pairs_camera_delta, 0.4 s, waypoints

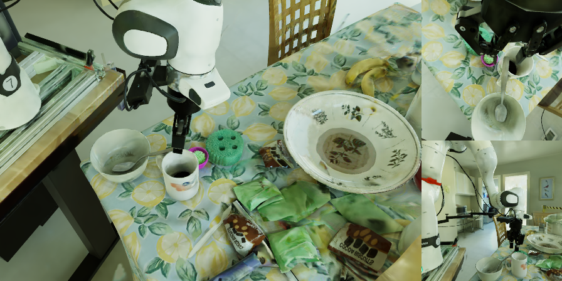R -71 2 801, -16 69 71, -7 71 -70, 44. Camera 749, 0 -63 -77

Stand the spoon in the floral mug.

position x=-5 y=+11 z=+9 rotation rx=-0.8 ry=+0.1 rz=-0.6 grip=-43
